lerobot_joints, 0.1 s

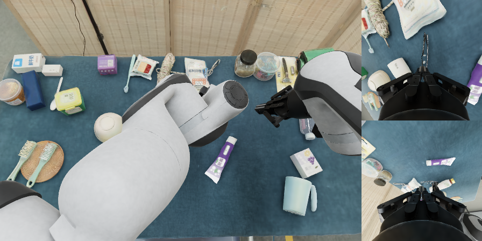R joints -1 0 -10 -133 44 134 32, 545 -268 234, 26 46 -85, -88 48 0, 2. L joints -44 35 10 -105 17 135 -69, 549 -68 64, 13 27 -95, -38 -88 -30, 4. Camera 253 -39 817, 39 0 -92, 5 -100 2
{"right_j1.pos": -1.1, "right_j2.pos": -0.2, "right_j3.pos": -9.9, "right_j4.pos": -132.5, "right_j5.pos": 44.2, "right_j6.pos": 133.8, "right_j7.pos": 32.0, "right_grip.pos": 2, "left_j1.pos": -43.9, "left_j2.pos": 35.1, "left_j3.pos": 9.8, "left_j4.pos": -104.8, "left_j5.pos": 16.8, "left_j6.pos": 134.8, "left_j7.pos": -69.4, "left_grip.pos": 5}

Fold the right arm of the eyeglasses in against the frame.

{"right_j1.pos": -1.1, "right_j2.pos": -0.2, "right_j3.pos": -9.9, "right_j4.pos": -132.5, "right_j5.pos": 44.2, "right_j6.pos": 133.8, "right_j7.pos": 32.0, "right_grip.pos": 0, "left_j1.pos": -44.1, "left_j2.pos": 36.0, "left_j3.pos": 10.2, "left_j4.pos": -104.6, "left_j5.pos": 17.0, "left_j6.pos": 135.8, "left_j7.pos": -69.8, "left_grip.pos": 0}
